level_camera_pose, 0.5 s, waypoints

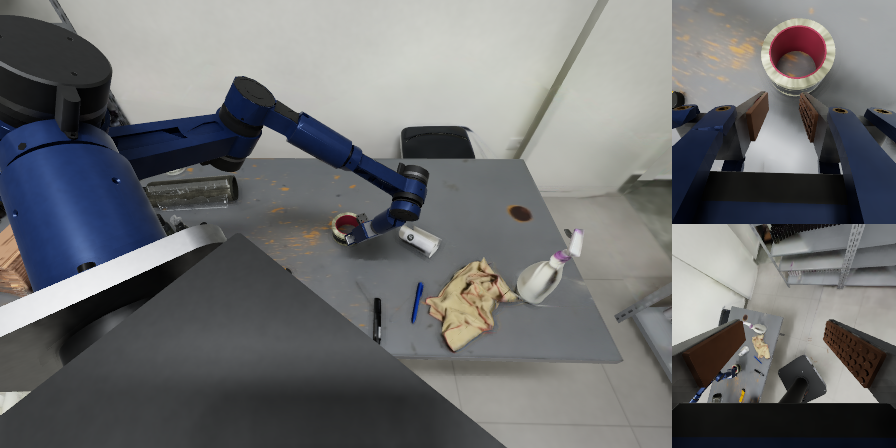R 573 103 -162, 37 81 46, 25 39 -89, 75. L 52 786 566, -26 87 42, 90 6 42, 33. Base. Head 40 51. Camera 871, -1 78 62, 100 1 0
R643526209537581546525539411075 L513696391474587542590506542033 B500500500 E500500

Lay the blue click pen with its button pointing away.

L541704360497596526599507488034 E499500
